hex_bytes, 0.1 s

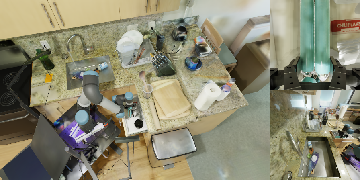R -56 1687 762, 0 100 0, 97 0 25, 45. Camera 1592, 0 86 51, 100 0 0

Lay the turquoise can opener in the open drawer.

7FE7FC8078008008004FF
